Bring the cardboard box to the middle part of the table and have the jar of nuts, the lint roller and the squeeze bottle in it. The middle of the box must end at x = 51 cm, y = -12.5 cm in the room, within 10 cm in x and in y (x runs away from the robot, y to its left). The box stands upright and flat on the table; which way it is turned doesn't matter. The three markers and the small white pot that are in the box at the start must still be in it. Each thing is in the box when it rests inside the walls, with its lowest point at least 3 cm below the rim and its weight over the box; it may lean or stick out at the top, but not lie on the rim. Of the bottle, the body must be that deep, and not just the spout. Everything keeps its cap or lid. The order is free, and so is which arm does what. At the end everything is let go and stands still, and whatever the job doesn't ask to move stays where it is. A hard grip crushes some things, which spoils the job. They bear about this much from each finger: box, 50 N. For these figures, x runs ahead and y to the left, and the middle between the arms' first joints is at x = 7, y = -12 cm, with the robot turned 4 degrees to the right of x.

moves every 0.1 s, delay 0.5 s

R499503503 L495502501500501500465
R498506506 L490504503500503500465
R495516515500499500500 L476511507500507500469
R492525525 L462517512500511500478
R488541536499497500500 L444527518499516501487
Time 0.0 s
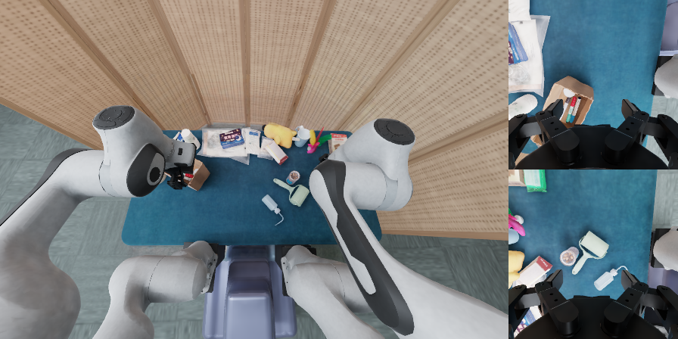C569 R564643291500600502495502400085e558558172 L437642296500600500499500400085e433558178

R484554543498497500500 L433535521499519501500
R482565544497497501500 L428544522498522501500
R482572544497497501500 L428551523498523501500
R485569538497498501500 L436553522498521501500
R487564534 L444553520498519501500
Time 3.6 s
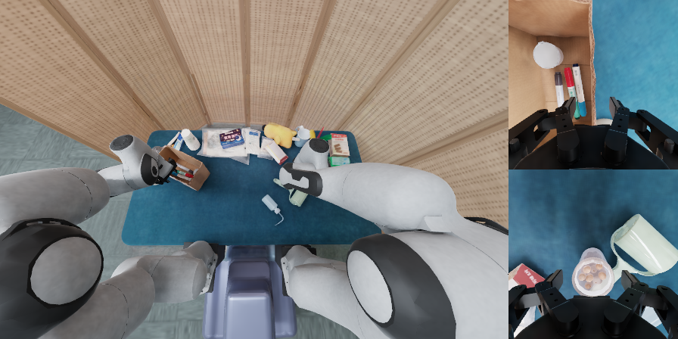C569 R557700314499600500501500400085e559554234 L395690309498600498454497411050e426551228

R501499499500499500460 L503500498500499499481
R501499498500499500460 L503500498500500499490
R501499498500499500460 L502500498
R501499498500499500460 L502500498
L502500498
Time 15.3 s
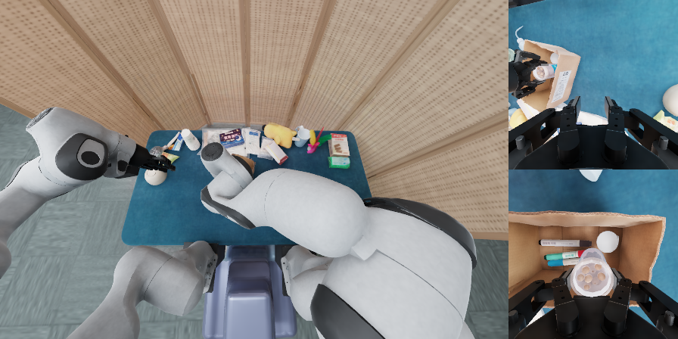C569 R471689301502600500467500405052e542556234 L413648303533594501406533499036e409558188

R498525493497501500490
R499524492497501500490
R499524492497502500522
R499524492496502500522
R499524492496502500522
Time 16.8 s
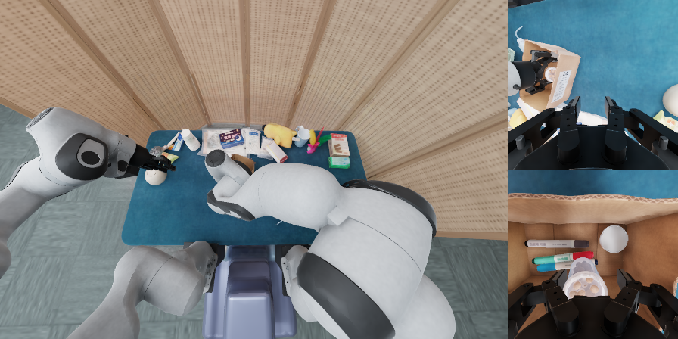C569 R470697300500600500466500406074e540559242 L413648303533594501406533499036e409558188

R503500499
R503500499
R503500499
R503500499
R502500499
R502500499
R502499499
R502499499
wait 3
R501493499
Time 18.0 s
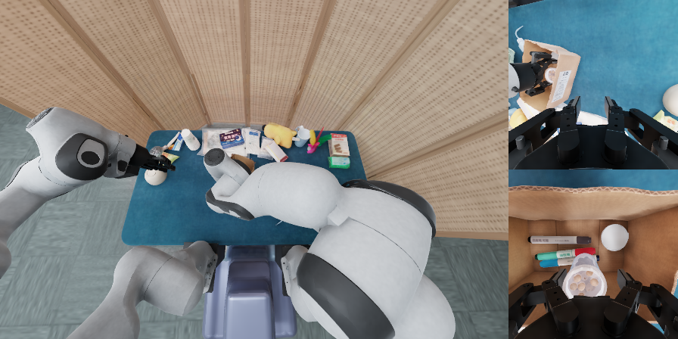C569 R469696301500600500466500406074e540559242 L413648303533594501406533499036e409558188

R501487500
R500469500
R499453499
R499438499
R500429498
R513438500498501500486
R526451501497502499486
R547472505496505496490
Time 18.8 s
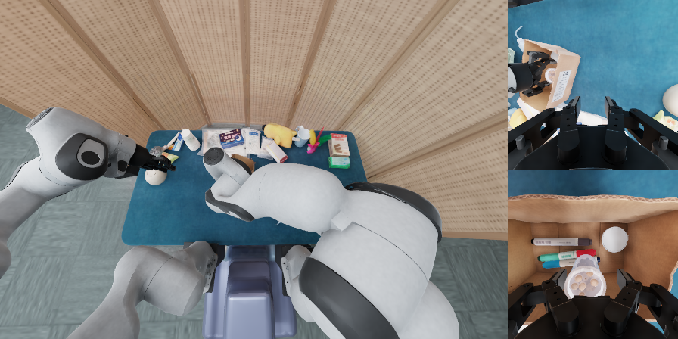C569 R470691302502600501465501406074e541558238 L413648303533594501406533499036e409558188

R564489508494507494500
R578501510493509492500
R586506511492509491500
R588513511493509490500
R587518511494509490500
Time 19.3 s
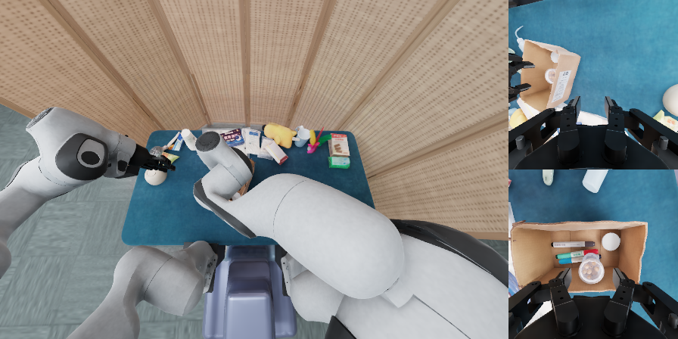C569 R476670303505600500462502407060e546553225 L413648303533594501406533499036e409558188

R581531510494508490500
R575542509493508490500
R561553508493507492500
R549561508493507493500
R533559509495506495500
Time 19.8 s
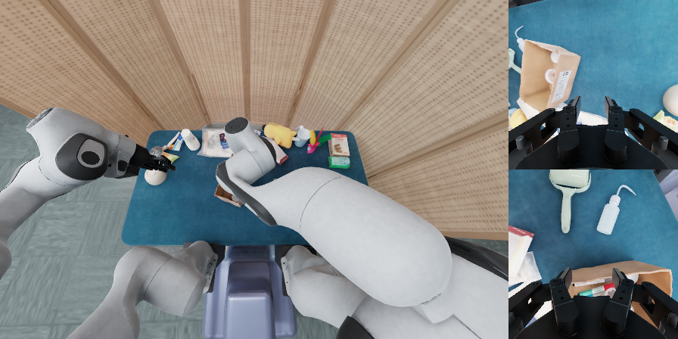C569 R505672308517598491450500413060e549552223 L413648303533594501406533499036e409558188

R522555510497505497500
R511542510499504499500
R505530511
R499518511
R497510511
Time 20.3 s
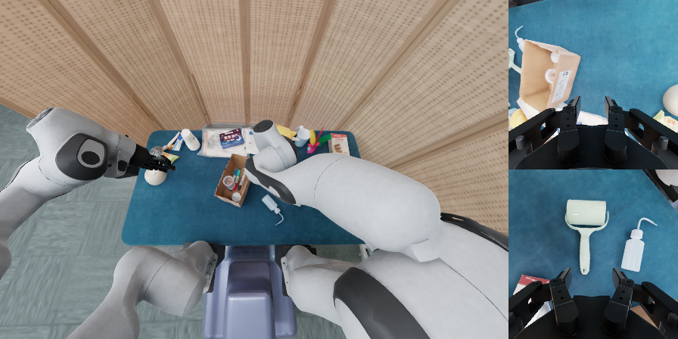C569 R533685309528594480442501419060e552553232 L413648303533594501406533499036e409558188

R495507510
R495506510
R495506509
R495506509
R496506507
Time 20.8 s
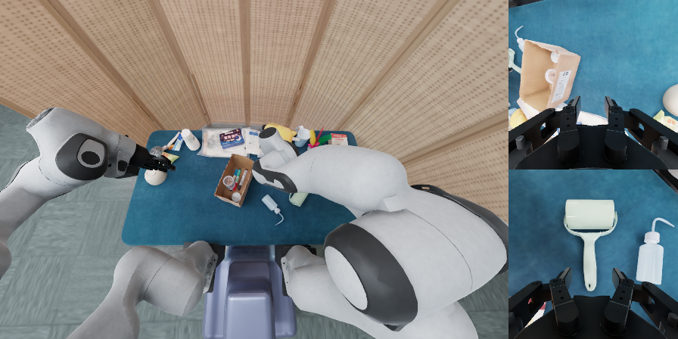C569 R540697309531592476438500421060e553557242 L413648303533594501406533499036e409558188

R498506505
R499504503
R500502501
hold
hold
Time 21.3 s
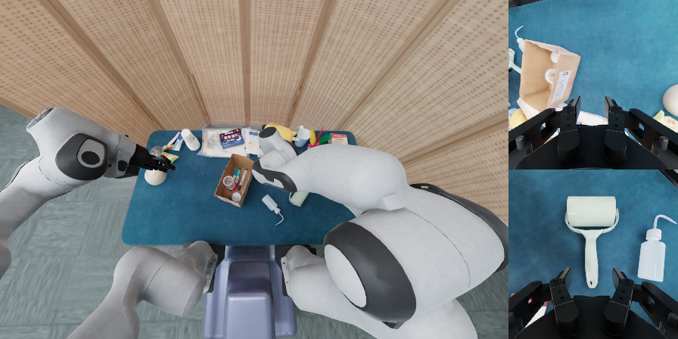C569 R539697311530593478438501421060e553557243 L413648303533594501406533499036e409558188

hold
hold
hold
hold
hold
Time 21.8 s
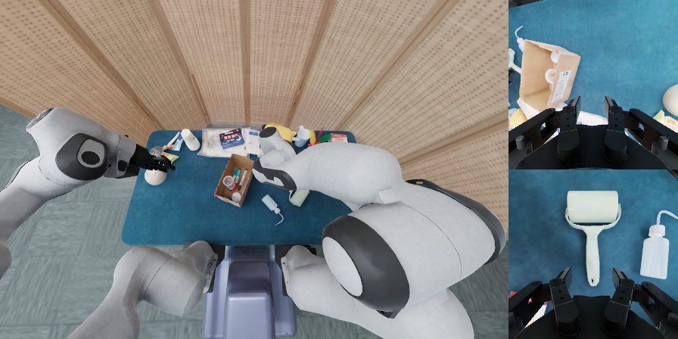C569 R538699312529593478438501421060e553558245 L413648303533594501406533499036e409558188

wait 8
R502504497
R504509496
R508523493
R511536491
R512545490
R513549490
R511544492
R509537495
R507528498
R505522500
R504516501
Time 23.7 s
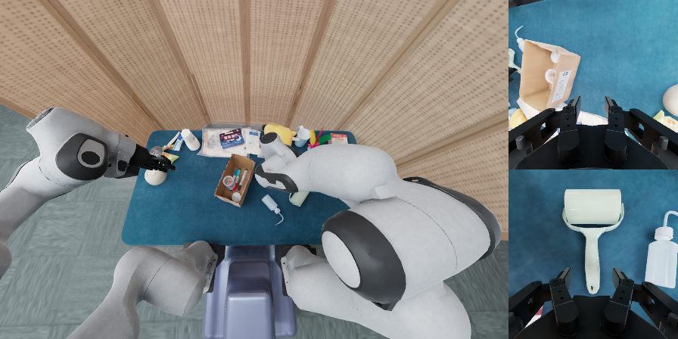C569 R542707309530593478439501421060e553560247 L413648303533594501406533499036e409558188

R503512501
R502510502499501500460
R502509502499501500460
R502509502499501500460
R502508502500501500460
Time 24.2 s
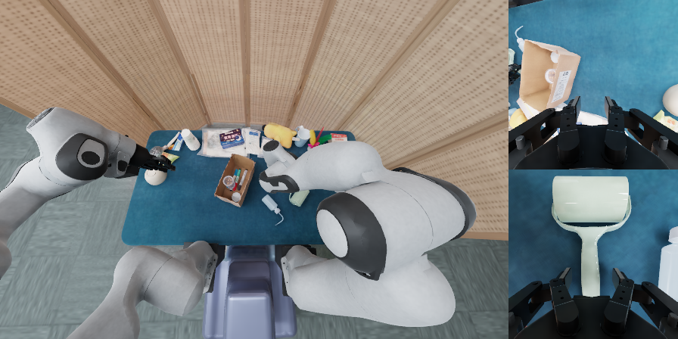C569 R544715307530593478439501421060e554563253 L413648303533594501406533499036e409558188

R501508502500501500462
R500506503500500500471
R500506503500500500472
R500506503500500500472
R500506503500500500472
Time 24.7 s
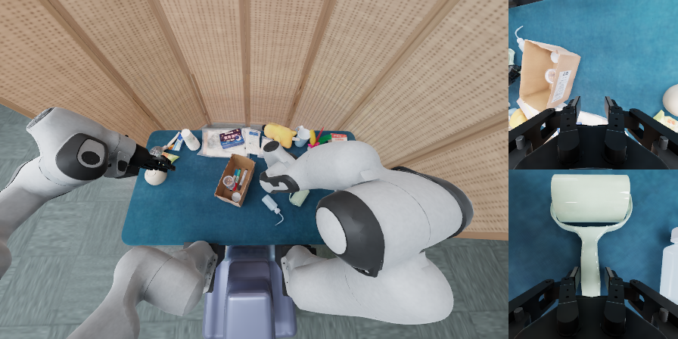C569 R544716307530593477438500421029e554563253 L413648303533594501406533499036e409558188

R500506503
R500506503
R500506503
R500506503
R500506503
R500506503
R500506503
R500506503
R500506503
R500506503
R500506503
R500506502
R500499502
R500493502
R498474503
R497455503501500502490
R486430504504498507490
R476409502506496512490
R467397499510493516490
R463394494512492519490
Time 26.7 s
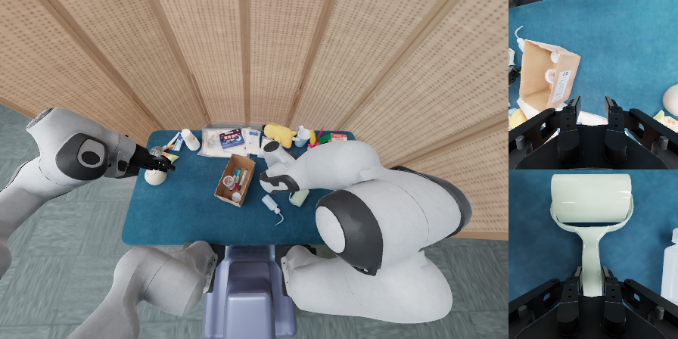C569 R544716307530593478438501421028e554562251 L413648303533594501406533499036e409558188

R463396490513491520490
R462401488513490520490
R457408488514489522490
R450414489514489524490
R441424491514488527490
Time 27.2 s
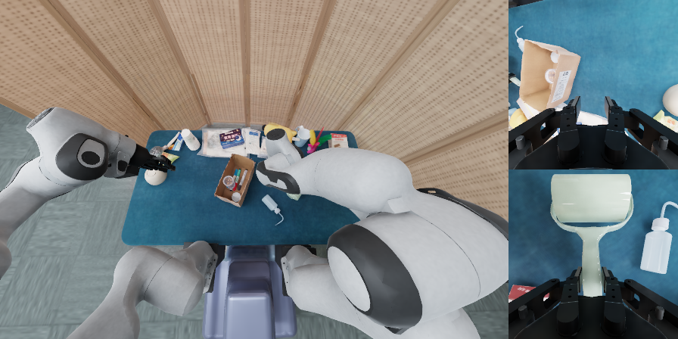C569 R534692315515598488440499420028e554555235 L413648303533594501406533499036e409558188

R435433493515488529490
R427446497516487531490
R422456502517487532490
R423470503516488530490
R427480503515489528490
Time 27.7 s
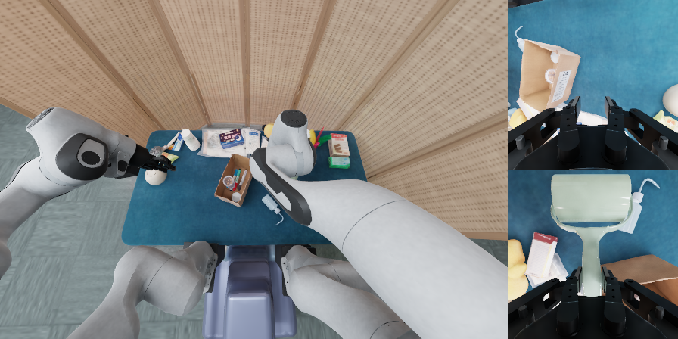C569 R517659318488599507447499415028e555550209 L413648303533594501406533499036e409558188

R437489503512490524490
R446495504510491520490
R460497504508493515490
R468494505507494511490
R478492504505495507490
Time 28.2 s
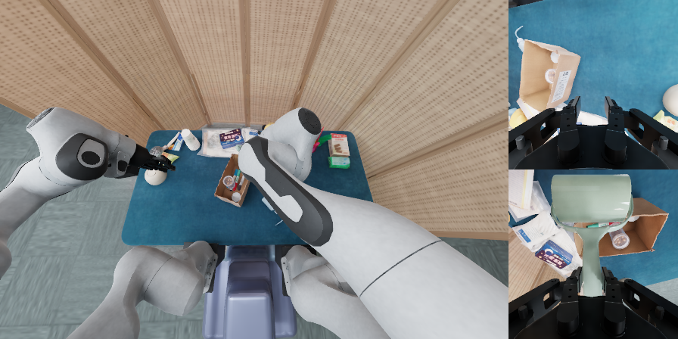C569 R489642320450584521458498409028e558550204 L413648303533594501406533499036e409558188

R484489502504496505490
R488488500504497504490
R489488498503497504490
R490489497503497504490
R490490497503497503490
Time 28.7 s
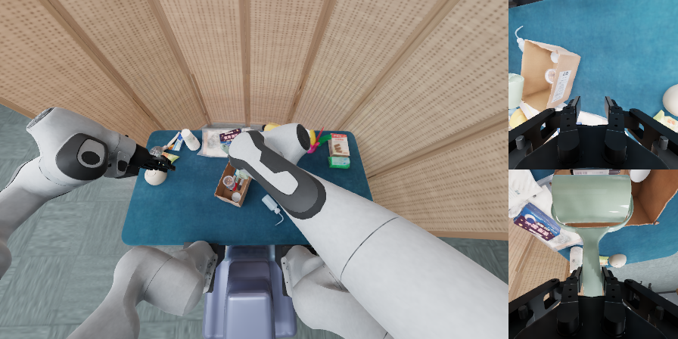C569 R477643322436573524463498407028e557550209 L413648303533594501406533499036e409558188

R491491497502497503490
R494493497502498502490
R498495498
R500498498
R502499498
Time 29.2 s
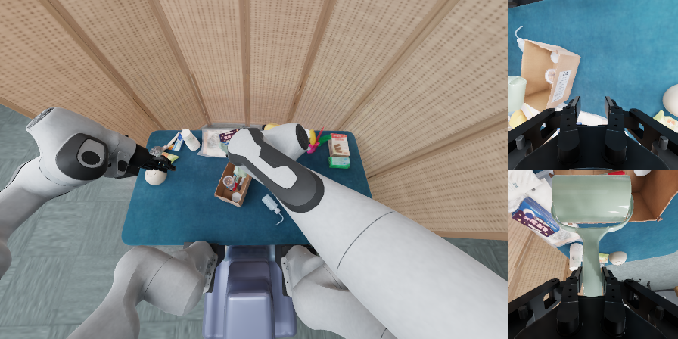C569 R475642323434571524465499406028e557550211 L413648303533594501406533499036e409558188

R502499498
R501499497
R501499497
R501500497
R501500497
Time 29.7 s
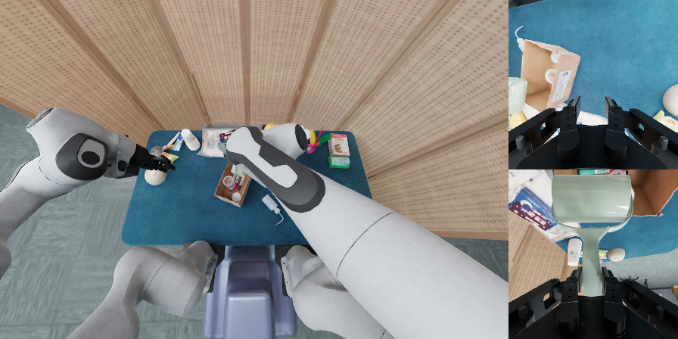C569 R473641322432569525466500406028e557550211 L413648303533594501406533499036e409558188

R501501497
R501501497
R501501497
R500501498
hold
hold
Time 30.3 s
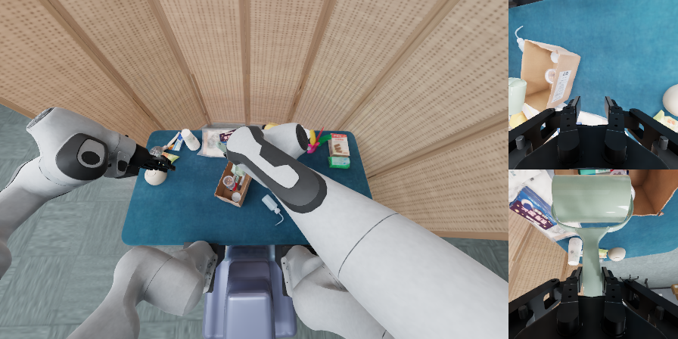C569 R473640323432569525466501406028e557550210 L413648303533594501406533499036e409558188

R500506500
R500511500499500499490
R500528500
R499543502499500497490
R498560504
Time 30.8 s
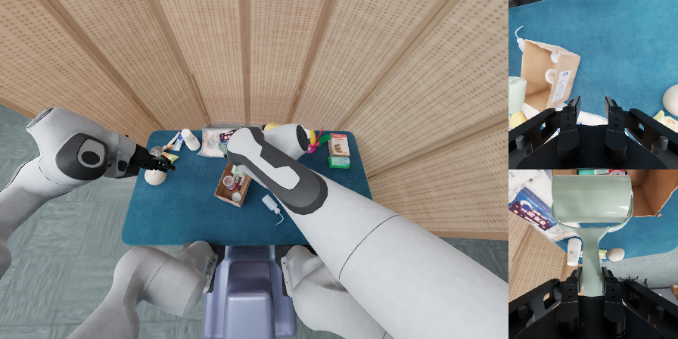C569 R473640322432569524466500406028e557550210 L413648303533594501406533499036e409558188

R497571508500500497490
R496576511501501497490
R497577512501501496490
R497567514502501496490
R495557515502500497490
R495543515502500497490
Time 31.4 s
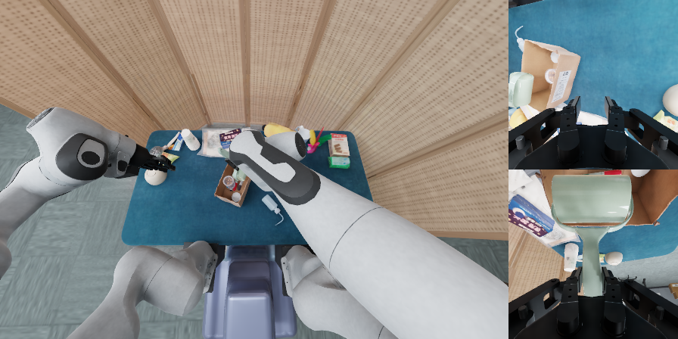C569 R473652319431569522467498406028e554550215 L413648303533594501406533499036e409558188

R496534513502500497490
R497526511502501497490
R499522510502501498490
R499516509
R499512509
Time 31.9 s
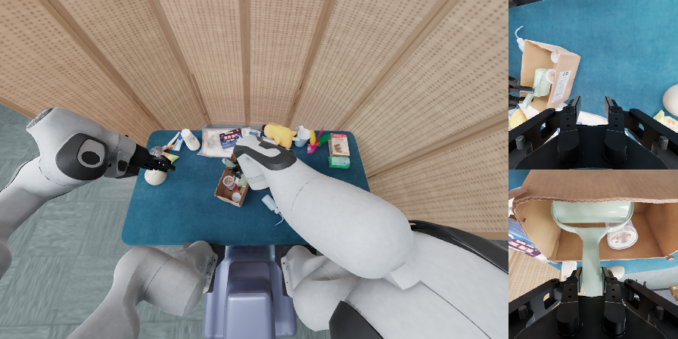C569 R474674319432570522467498406027e547553228 L413648303533594501406533499036e409558188

R498509510
R498508510
R498508510501501498531
R499509510501501497531
R499509508501501498530
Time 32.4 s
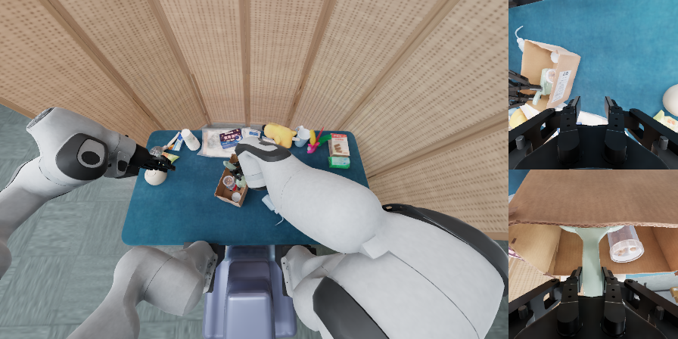C569 R474679319432570523467498406027e545555232 L413648303533594501406533499036e409558188

R499508505500500498522
R498506502500500499513
R499503500500500499505
hold
R500498498
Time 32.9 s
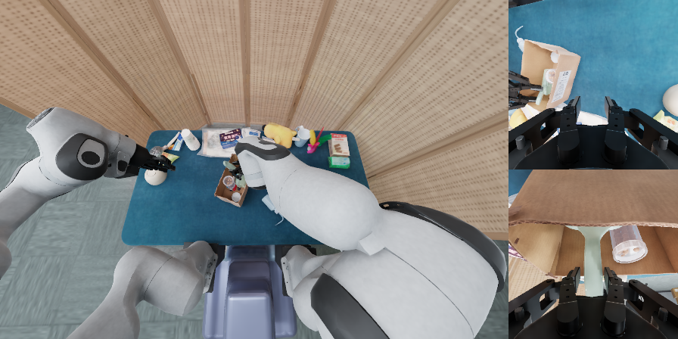C569 R474680321433570524466500406045e544555233 L413648303533594501406533499036e409558188

R500497498
R501497499
R501497499
R501497499
R501497499
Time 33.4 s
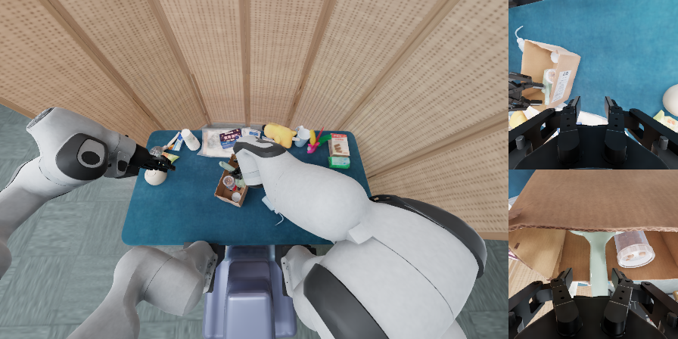C569 R473682322434571524466500406058e543556235 L413648303533594501406533499036e409558188

R501498499
R501498499
R501498499
R501498499
R501499498
R502500498
R502501498
R502501498
R501501498
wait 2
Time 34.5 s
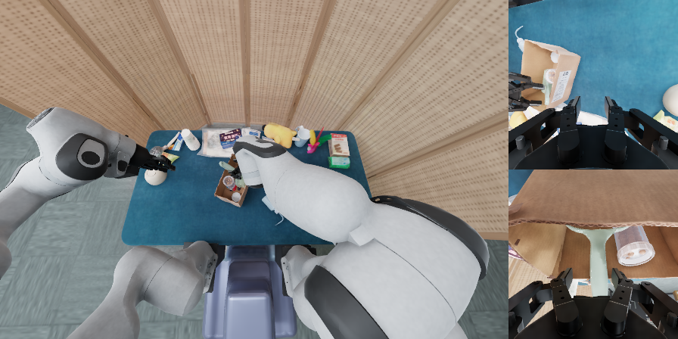C569 R473681322434571524466500406058e543556235 L413648303533594501406533499036e409558188

hold
R503494499
R506490498
R516476495
R524464492
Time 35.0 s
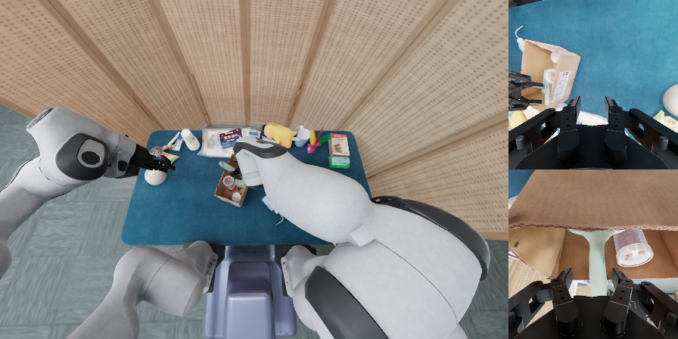C569 R473682321434571524466500406058e543556234 L413648303533594501406533499036e409558188

R531459486500493498500
R534457481501487497500
R534466474502475494520
R534477470503467491520
R532489468504460489516
R530497469505458487508
R528503471506455486500
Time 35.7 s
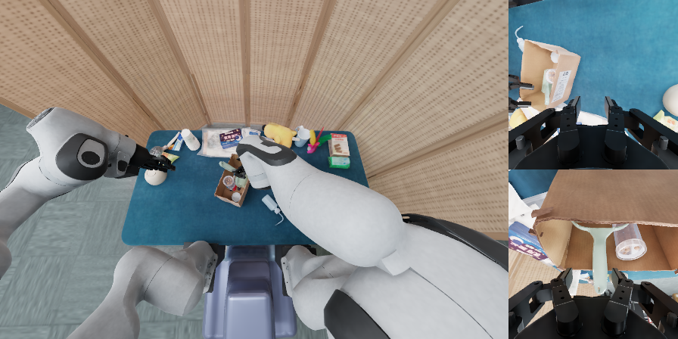C569 R480672320434572523471504404058e549553226 L413648303533594501406533499036e409558188

R527505474507454486500
R526506477508453486500
R526506481508453487500
R527507483508453487500
R528508483509453488500
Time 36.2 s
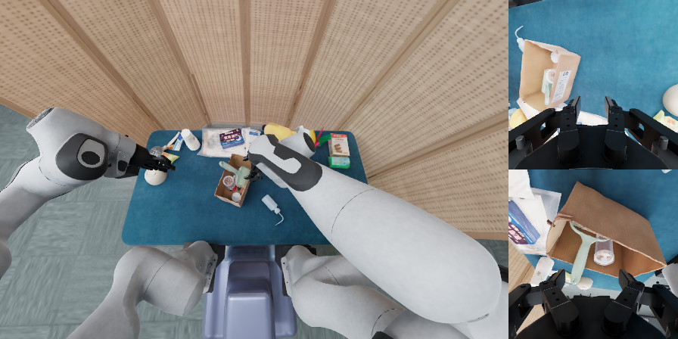C569 R491666309440580499519513403078e556550217 L413648303533594501406533499036e409558188

R528510484509452488500
R527512483510452488500
R525515483511452489500
R524518482511452490500
R525522480512452491500
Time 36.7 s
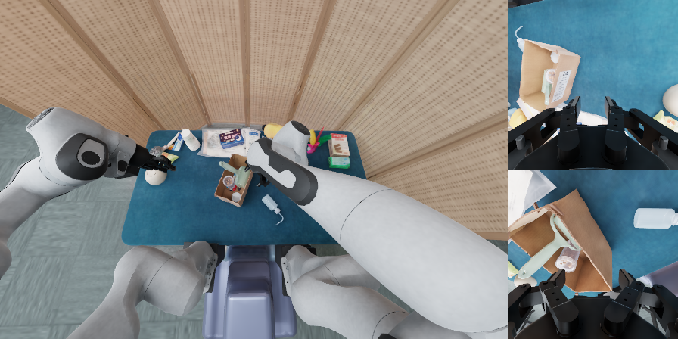C569 R499668300459589480567515428078e557550216 L413648303533594501406533499036e409558188

R525526480514452492500
R524531482516453494500
R523534482517453496500
R521536484516456499500
R519537485514459500500
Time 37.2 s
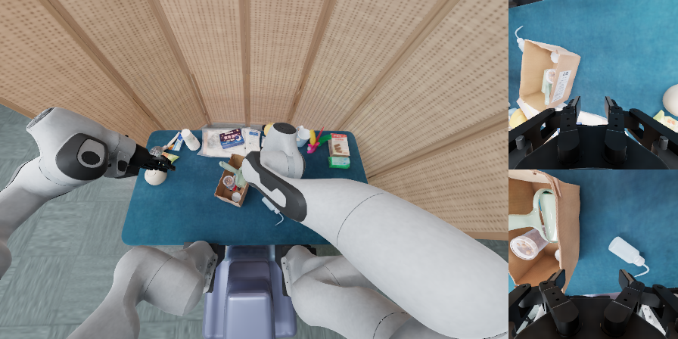C569 R509674293484596475597511480078e557550214 L413648303533594501406533499036e409558188

R516533489512466501500
R513529492510471501500
R508521496507478501500
R505515499506484501500
R502509502504490500500
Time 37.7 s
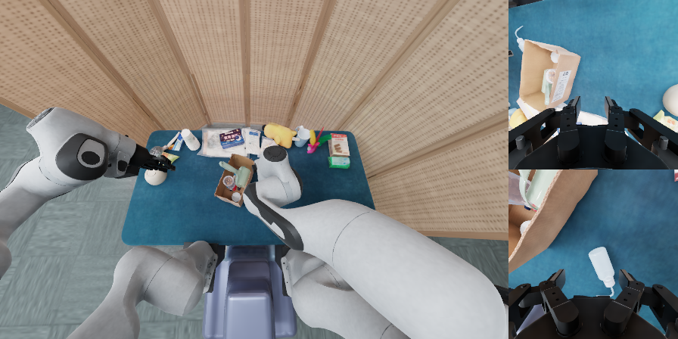C569 R518687286500599490591504542078e558550211 L413648303533594501406533499036e409558188

R501506504503494500500
R500504504502497500500
R500503505
R500503504
R499503504
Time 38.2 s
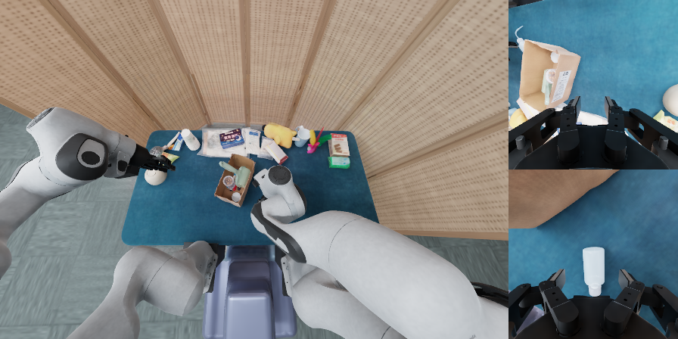C569 R522695283500600498577501564078e558550210 L413648303533594501406533499036e409558188

R499503503
R499503502
R500503502
R500502501
hold
